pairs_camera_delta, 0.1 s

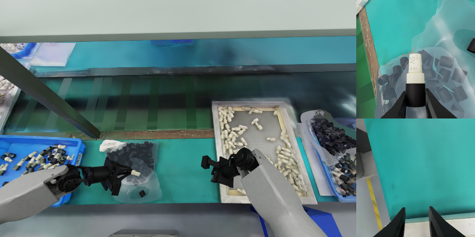R 150 249 675, -38 54 75, 26 -72 65, 27. L -210 218 663, 67 13 73, -31 94 12, 22. Camera 806, -2 -45 -89

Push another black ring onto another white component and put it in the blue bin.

R: position x=+60 y=+2 z=+4 rotation rx=+3.0 ry=+3.0 rz=-2.0 grip=+1 | L: position x=-81 y=-3 z=+5 rotation rx=-3.6 ry=-2.6 rz=-3.7 grip=-5
